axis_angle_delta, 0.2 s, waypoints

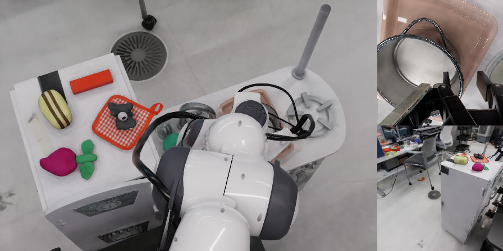R 532 -376 -305, 18 -13 -97, -36 91 -19, 40. Camera 96 -65 1054, 35 -13 -93, -34 -94 0

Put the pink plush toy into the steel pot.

position: -0.2 0.1 2.3; rotation: -0.32 -0.35 -0.88 0.1; gripper: 4.0
